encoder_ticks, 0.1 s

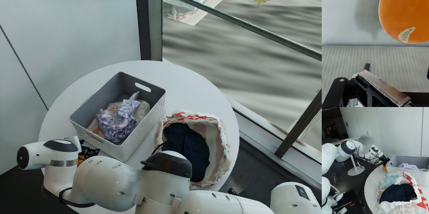R joints 53 69 -31 -59 -14 115 109, 692 320 63, 31 -59 -75, 89 46 0, 88. Camera 60 336 969, 56 -33 -76, -51 -86 0
2656,2837,1701,1381,1886,3358,3283,88

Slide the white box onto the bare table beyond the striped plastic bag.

2662,2782,1678,1260,1873,3434,3276,87
